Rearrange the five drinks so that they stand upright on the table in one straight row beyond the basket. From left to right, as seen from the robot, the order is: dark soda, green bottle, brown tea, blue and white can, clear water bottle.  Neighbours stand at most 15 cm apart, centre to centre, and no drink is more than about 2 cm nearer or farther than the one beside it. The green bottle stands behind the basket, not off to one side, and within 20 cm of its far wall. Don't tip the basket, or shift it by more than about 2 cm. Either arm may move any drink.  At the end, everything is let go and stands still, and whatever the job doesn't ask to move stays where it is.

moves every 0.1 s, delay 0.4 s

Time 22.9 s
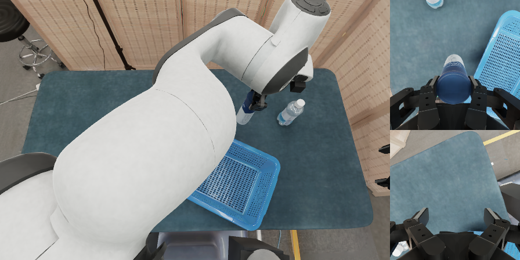C569 R624641279500600500460500408085e554548186 L546646332498600501488501401043e468560243

L537519516498498498490e523533525
L538521517499498498490
L538523518498498498490
L538524522499498498490
L531520521
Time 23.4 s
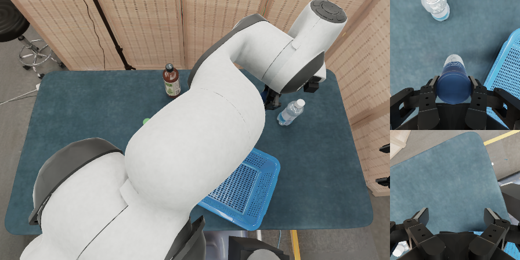C569 R624641279500600500460500408085e554548186 L559654336498600501488501401043e478569250

L527522520499498498490
L522522518498497498490
L518520516498497498490
L513519514498497498490
L509517512498498498490
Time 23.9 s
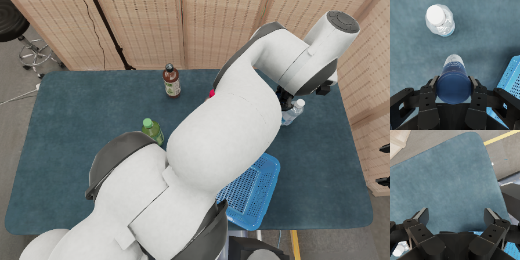C569 R624641279500600500460500408085e554548186 L572662339498600501488501401043e487581256

L505514510498498498490
L503511509498498497490
L502510508498498497490
L502509508498497497490
L503510508499498497490
